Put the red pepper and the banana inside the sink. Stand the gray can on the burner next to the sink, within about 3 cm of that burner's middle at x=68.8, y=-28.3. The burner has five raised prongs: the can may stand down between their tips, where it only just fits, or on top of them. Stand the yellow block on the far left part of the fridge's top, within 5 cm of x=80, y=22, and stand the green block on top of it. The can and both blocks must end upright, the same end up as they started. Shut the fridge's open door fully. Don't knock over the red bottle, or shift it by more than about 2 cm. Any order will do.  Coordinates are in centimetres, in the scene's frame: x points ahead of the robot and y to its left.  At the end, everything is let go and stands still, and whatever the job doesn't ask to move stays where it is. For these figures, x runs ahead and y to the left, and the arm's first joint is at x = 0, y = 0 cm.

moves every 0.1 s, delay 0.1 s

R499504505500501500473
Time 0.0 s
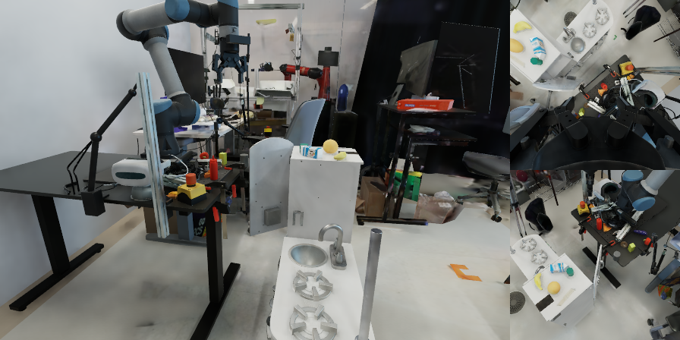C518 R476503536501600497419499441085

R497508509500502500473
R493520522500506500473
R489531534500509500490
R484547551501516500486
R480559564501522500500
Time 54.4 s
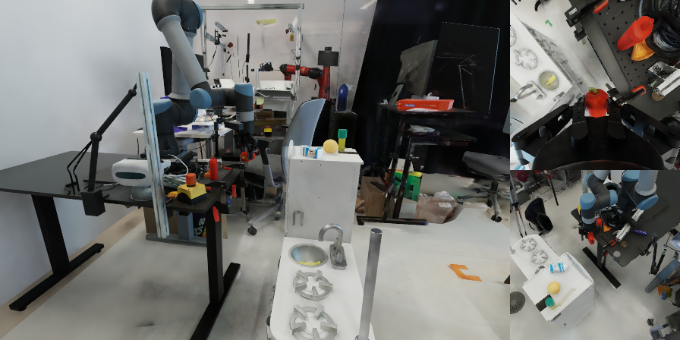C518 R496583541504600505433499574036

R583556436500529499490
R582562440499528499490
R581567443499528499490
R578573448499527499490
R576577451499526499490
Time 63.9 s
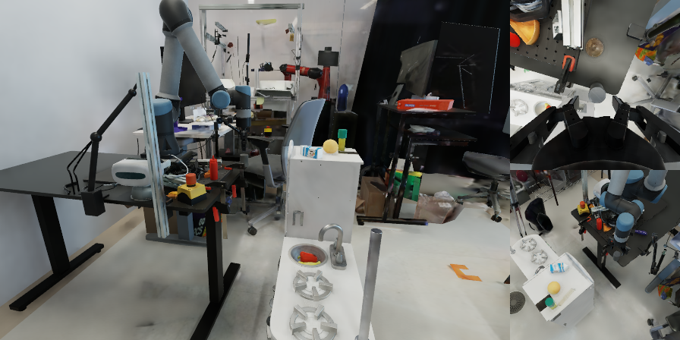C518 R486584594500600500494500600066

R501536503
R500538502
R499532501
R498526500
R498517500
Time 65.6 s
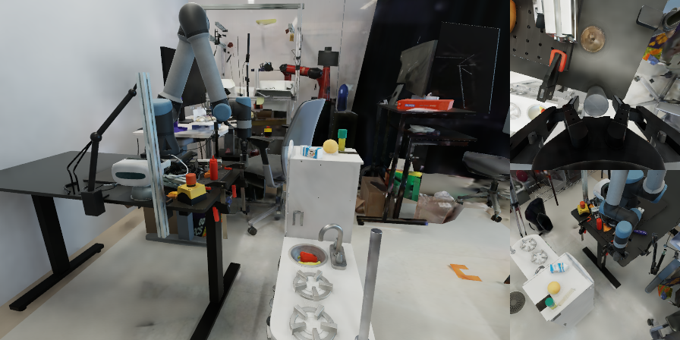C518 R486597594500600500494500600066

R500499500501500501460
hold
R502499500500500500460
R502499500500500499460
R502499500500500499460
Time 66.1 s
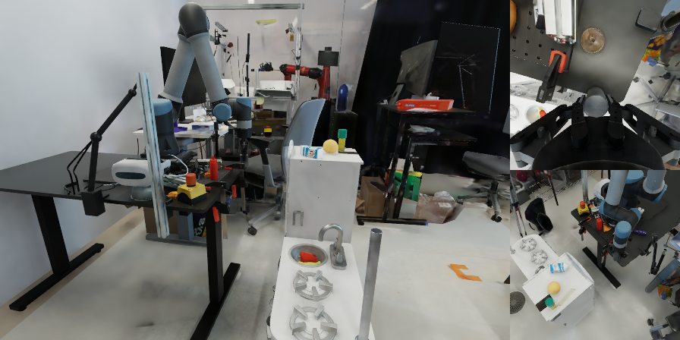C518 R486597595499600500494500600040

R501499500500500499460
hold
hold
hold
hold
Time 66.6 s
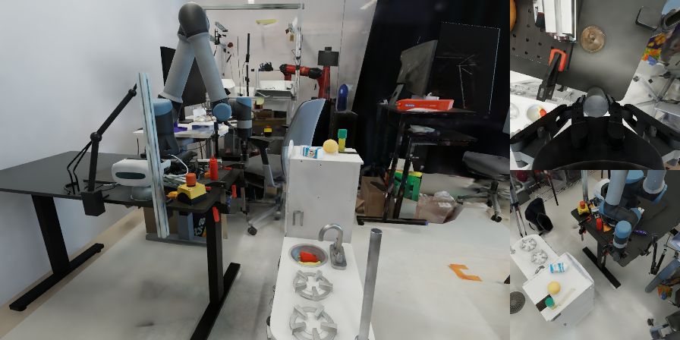C518 R486597595500600501494499600040

R499495499
R499489499
R502474496
R505461492
R517454476
R528451460500499500490
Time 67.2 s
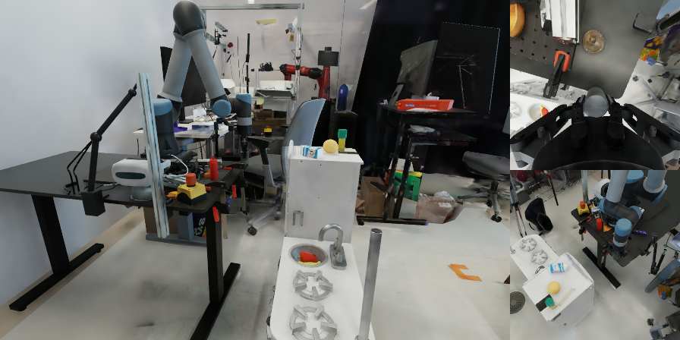C518 R487590593500600500494500600040

R540460440
R548470426500497500490
R553484415500497500490
R556494408500496500490
R556505405500496500490
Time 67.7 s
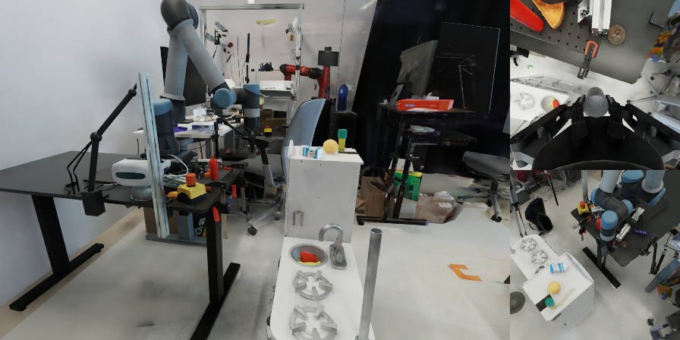C518 R499581573500600500492500600040

R555512403500496500490
R553520402500496501490
R552524402500496501490
R550529402500495501490
R549533402500495500490
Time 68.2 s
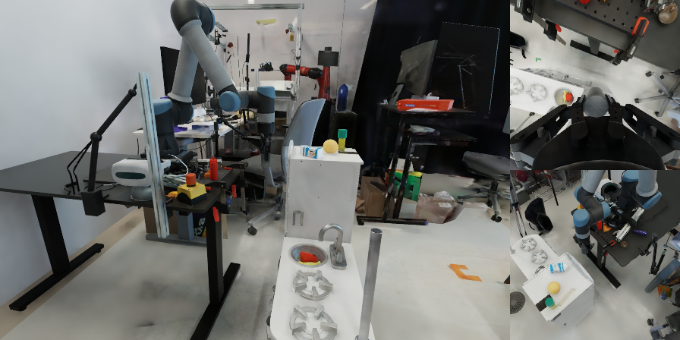C518 R515585544500600500487500599040

R548537403500495500490
R546540403500495500490
R545543404500495500490
R544546404500495500490
R542549405500495500490
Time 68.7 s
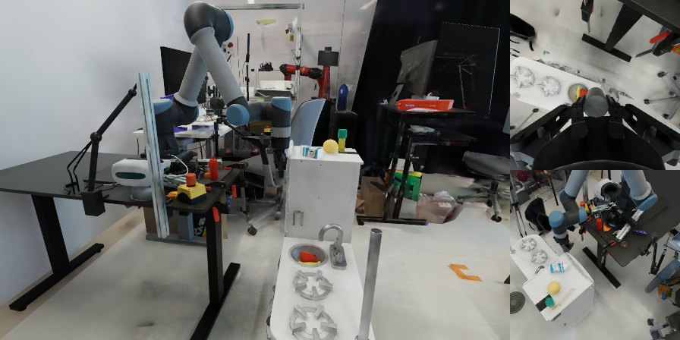C518 R528596515500600500482500598040

R541551406500495500490
R539555408500495500490
R538558409500495501490
R536562411500495501490
R534566413500495501490
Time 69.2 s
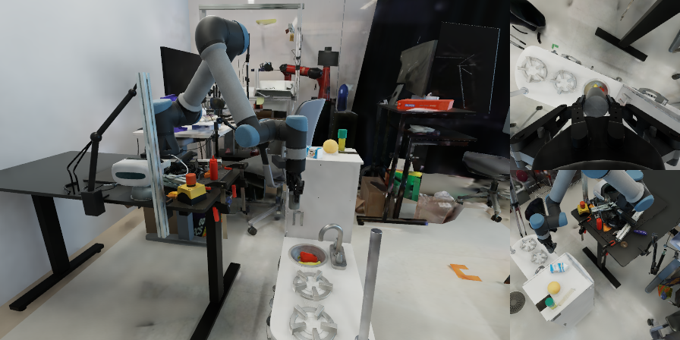C518 R539611487501600500477500597040

R532571416501495501490
R530575419501496500490
R527581426501496500490
R524586433501497500490
R519584448
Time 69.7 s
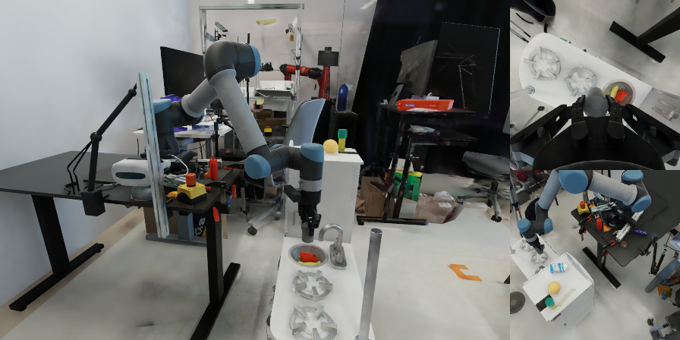C518 R548632462501600500473500596040

R514581460500498501490
R508567475
R504553485
R501536492
R500523497
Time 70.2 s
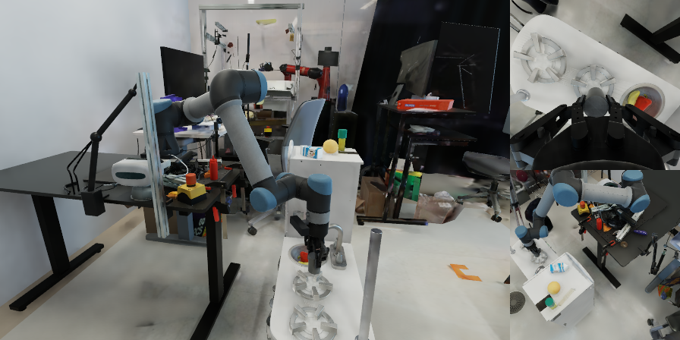C518 R552650452500600500471500596040

R499514499
R499509500
R499506500
R499505500
R499504500
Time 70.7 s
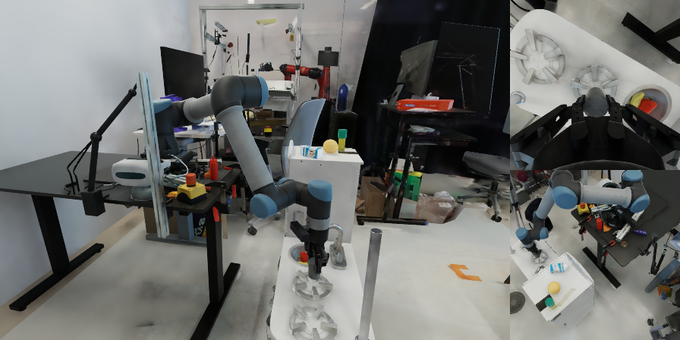C518 R552654452500600500471500596040

R499502500
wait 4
R498501499
R497503498
R497505498
R497508498
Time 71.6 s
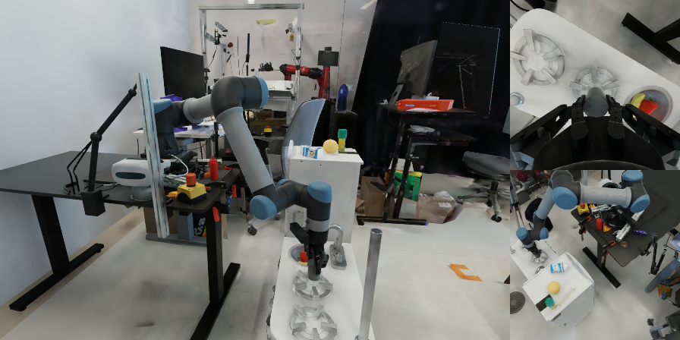C518 R551655451500600500471500596040

R497510499
R498511499
R499511500
R500510500
R500509500
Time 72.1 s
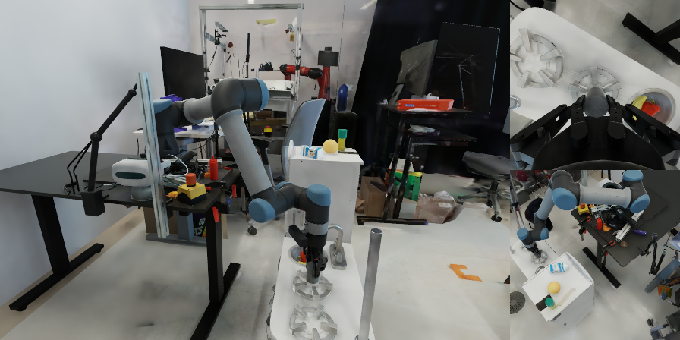C518 R550658451500600500471500596040

R501508500
R501506499
R501504499
R501502499
hold
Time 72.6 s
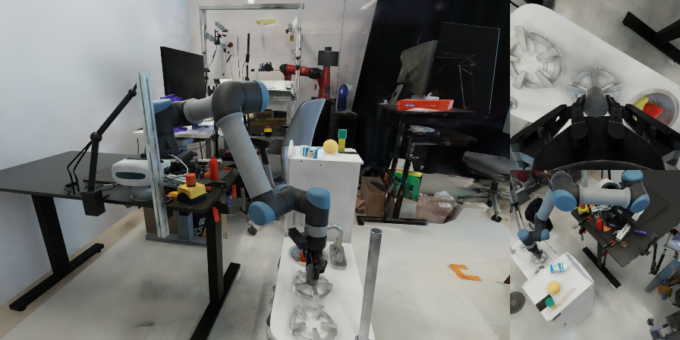C518 R550660451500600500471500596040

hold
R501503500
R500505500
R500507500
R500508500
R500506500
R500504500
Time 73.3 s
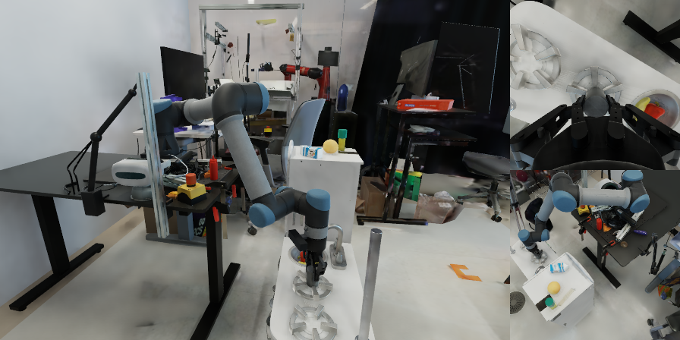C518 R550662451500600500471500596040

hold
hold
hold
hold
hold
R500499500500500500532
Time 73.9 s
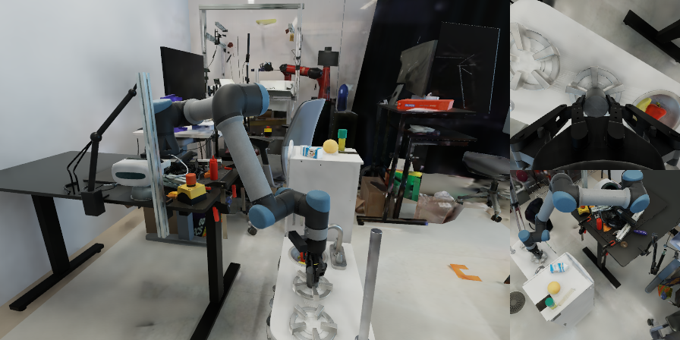C518 R550663451500600500471500596040

R500499500500500500532
R500499500500500500532
R500499500500500500532
R500494500500500500526
R500490500500500500512
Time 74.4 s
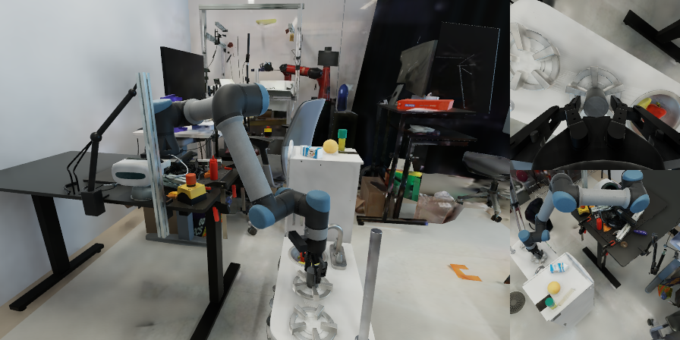C518 R550663451500600500471500596072

R500475500
R500461500
R498443501
R495428503
R490426506
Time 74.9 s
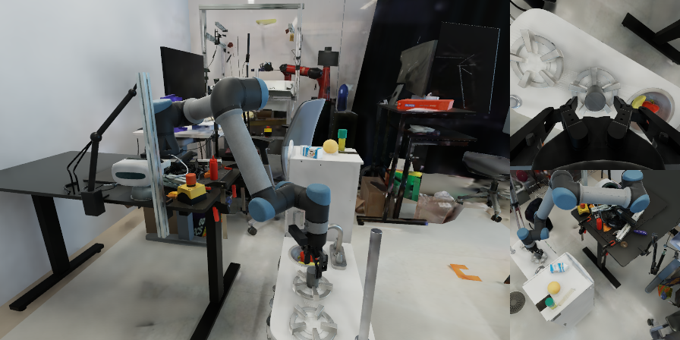C518 R550653452500600500471500596072

R486427508
R486441508
R488454507
R492469505
R495481503
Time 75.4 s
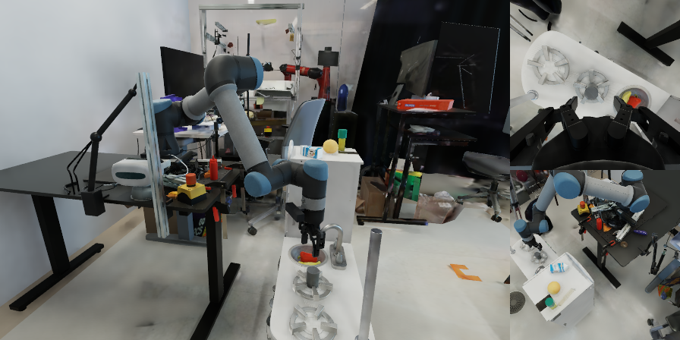C518 R546636454500600500471500596072

R497489501
R499493500
R500495500
R500496500
R500497500
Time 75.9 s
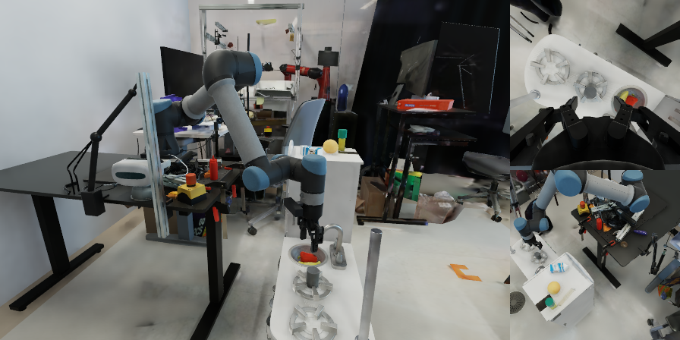C518 R546633454500600500471500596072

hold
hold
hold
hold
hold
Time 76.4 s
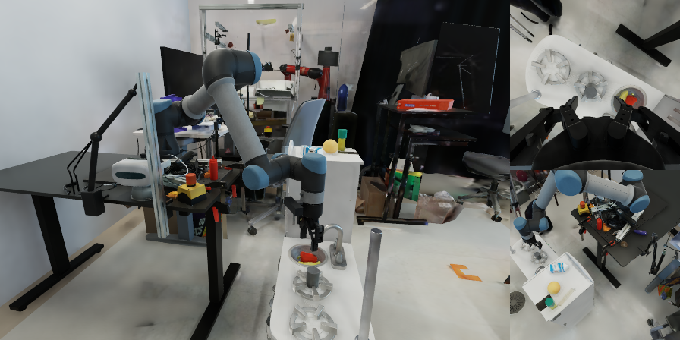C518 R546633454500600500471500596072

hold
hold
hold
hold
hold
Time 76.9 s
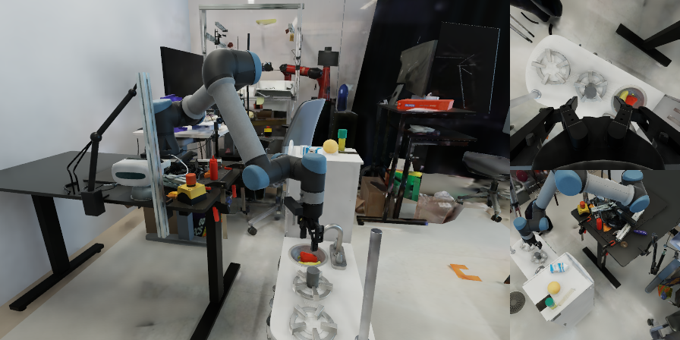C518 R546632454500600500471500596072

hold
hold
hold
hold
hold
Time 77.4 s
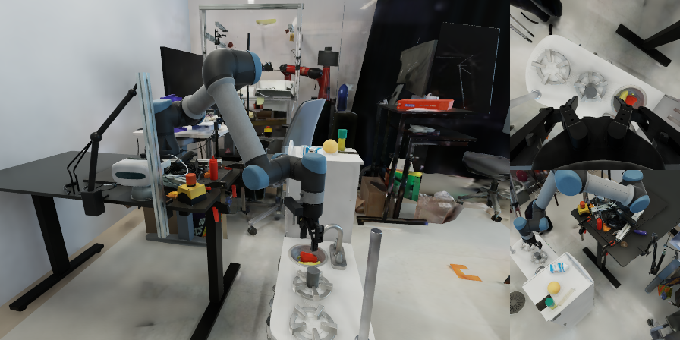C518 R546632454500600500471500596072

done
